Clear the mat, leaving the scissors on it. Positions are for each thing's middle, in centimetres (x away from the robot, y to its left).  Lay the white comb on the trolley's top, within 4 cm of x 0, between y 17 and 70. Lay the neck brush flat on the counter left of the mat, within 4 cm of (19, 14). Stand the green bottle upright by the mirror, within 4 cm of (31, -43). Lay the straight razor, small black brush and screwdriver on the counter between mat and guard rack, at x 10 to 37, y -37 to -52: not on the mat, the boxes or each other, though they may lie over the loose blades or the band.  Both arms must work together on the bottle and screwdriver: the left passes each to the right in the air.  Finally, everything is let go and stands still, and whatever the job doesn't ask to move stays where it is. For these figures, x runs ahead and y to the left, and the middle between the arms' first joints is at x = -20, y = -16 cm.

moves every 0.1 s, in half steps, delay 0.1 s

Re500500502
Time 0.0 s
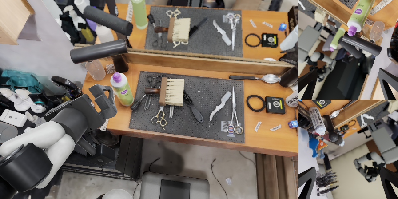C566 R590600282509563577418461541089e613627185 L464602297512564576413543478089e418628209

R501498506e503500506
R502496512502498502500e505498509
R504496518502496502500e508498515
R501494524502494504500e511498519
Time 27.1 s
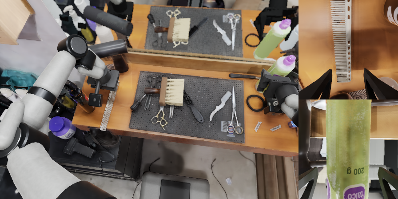C566 R599653340514537592401501515084e617582228 L451674339499600503402499519046e430599269

L510516503e511496509
L506514503e511492507
L504512501
L507504509
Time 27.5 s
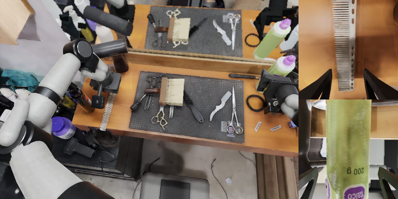C566 R599653340514537592401501515084e617582228 L452678338500600501402499519046e431599270

L500500500
L500500500
hold
L504500501
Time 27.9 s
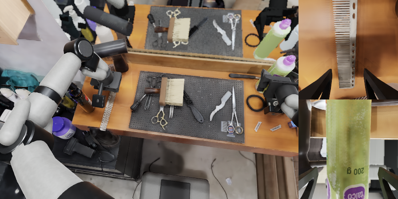C566 R599653340514537592401501515084e617582228 L453678339500600503402499519046e431599270

L504498501500500500460
L502498502500500500460
L502500500500500500469
L502502498500500500490
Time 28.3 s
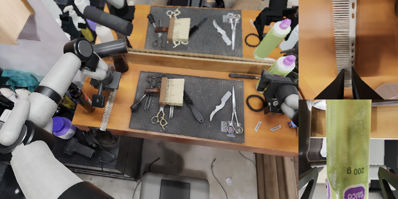C566 R599653340514537592401501515084e617582228 L453678339500600503402499519005e431599270

hold
hold
hold
L502484500
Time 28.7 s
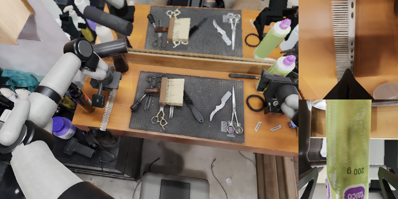C566 R599653340514537592401501515084e617582228 L452678339499600503402499519000e431599270

L502470500
L498444500
L494426501
L492450499
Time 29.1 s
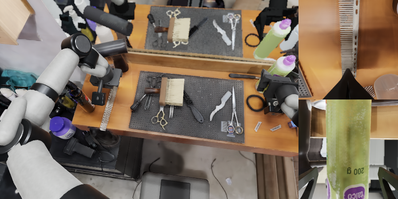C566 R599653340514537592401501515084e617582228 L454671339501600504402500519000e432596270

L490482499e506478499
L491504493e504490501
L496502497
hold
